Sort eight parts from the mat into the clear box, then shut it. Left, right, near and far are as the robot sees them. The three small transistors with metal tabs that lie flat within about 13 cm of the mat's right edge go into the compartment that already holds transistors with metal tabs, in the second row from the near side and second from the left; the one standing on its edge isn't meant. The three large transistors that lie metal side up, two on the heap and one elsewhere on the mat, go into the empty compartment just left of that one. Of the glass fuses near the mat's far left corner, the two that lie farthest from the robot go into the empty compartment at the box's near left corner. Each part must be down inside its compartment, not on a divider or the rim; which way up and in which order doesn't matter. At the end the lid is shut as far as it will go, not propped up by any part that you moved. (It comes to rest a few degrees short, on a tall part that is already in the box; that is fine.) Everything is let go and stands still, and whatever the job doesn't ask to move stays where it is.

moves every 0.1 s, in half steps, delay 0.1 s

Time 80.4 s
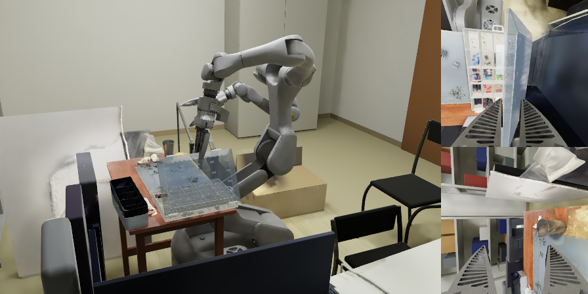C520 R449645762413538469535592516119e600647782 L477651624481595475544485411035e562534632

L497578584472506483507
L500586577470504483505e372508613
L503590567470502483506e376524625
L498582557469504486505
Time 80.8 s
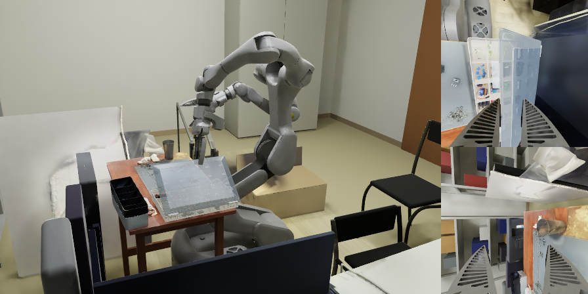C520 R449645762413538469535592516119e600647782 L476666641490590458539464415042e540535648

L498578546478502490500
L499574538486502491500
L500558523490500492500e455538577
L501546520493500495500e468524576
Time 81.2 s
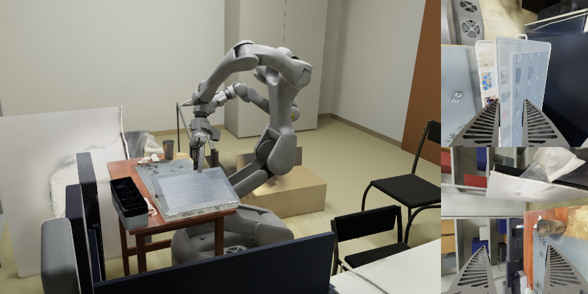C520 R449645762413538469535592516119e600647782 L475680649495584446535451421046e524545665

L495530513492502497500
L496528511
L501518504e490512533
L503506499e497502525
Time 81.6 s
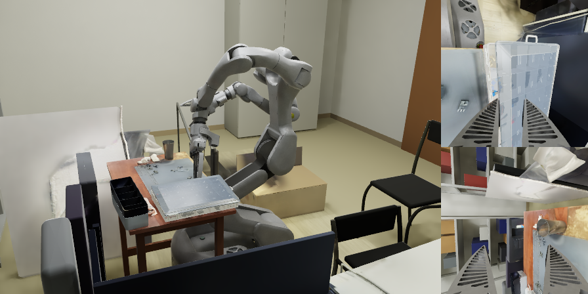C520 R449645762413538469535592516119e600647782 L474687652497582443534448422046e520550675

L499496496
L499496496
L499496496
L499496496
L501496496
L501498496
L501498496
hold
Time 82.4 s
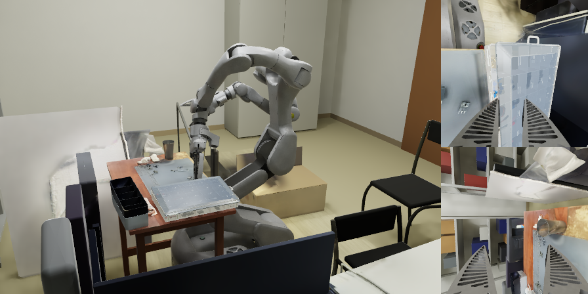C520 R449645762413538469535592516119e600647782 L474688652497582443534447422046e519550678

L495498507
L491498520
L489494530500500500505e498498546
L491490535500500500505e501492551
L479458535497502501508
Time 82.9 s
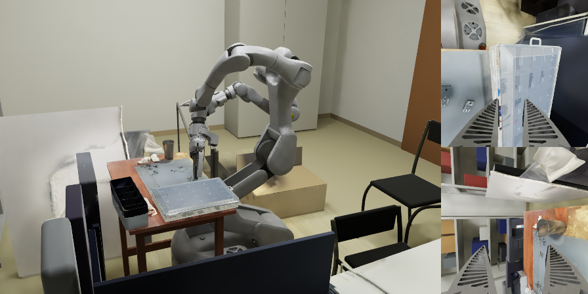C520 R449645762413538469535592516119e600647782 L473687656498582443535447423049e519549682

L479438539500502500506
L479424541502500501508
L481418542502500501506e523458536
L487450525e516474533
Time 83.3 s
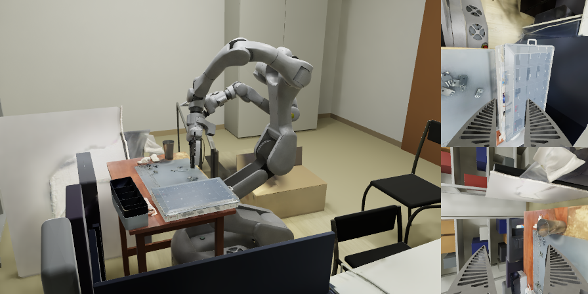C520 R449645762413538469535592516119e600647782 L470674663498582443534447423057e522544687

L488480509
L499498504
L501502504
L501502504
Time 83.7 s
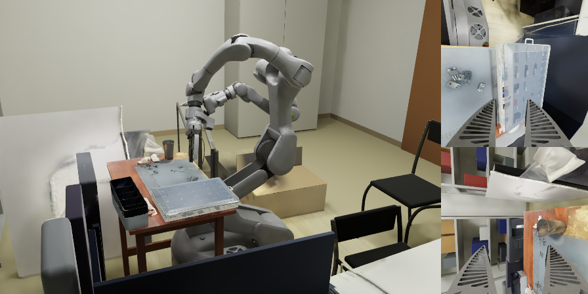C520 R449645762413538469535592516119e600647782 L468670665497582442534447423058e523541691

L501502504
L501502504
hold
hold
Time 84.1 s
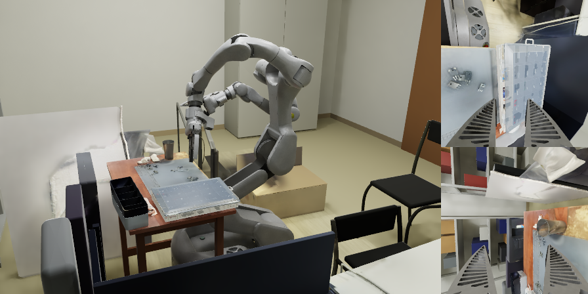C520 R449645762413538469535592516119e600647782 L468670665497582443534447423058e523541691

hold
hold
hold
hold
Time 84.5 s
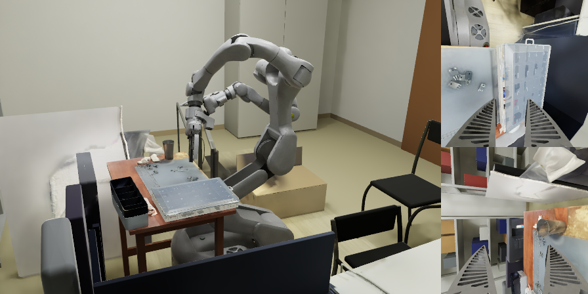C520 R449645762413538469535592516119e600647782 L468670665497582443534447423058e523541691

hold
hold
hold
hold
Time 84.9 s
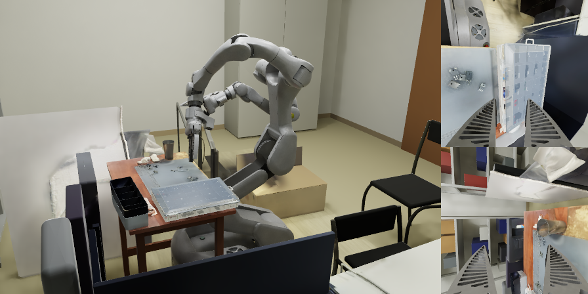C520 R449645762413538469535592516119e600647782 L468670665497582443534447422059e523541691

done
